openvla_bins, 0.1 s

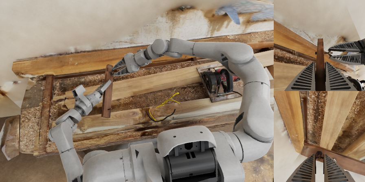R -125 -108 1167, -74 29 60, 29 95 -11, 22. L -168 -46 1171, 48 -59 65, 67 -23 -70, 27. Camera 1203, 0 -51 -86

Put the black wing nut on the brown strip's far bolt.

127 128 128 118 131 138 0 128 128 128 128 128 128 0
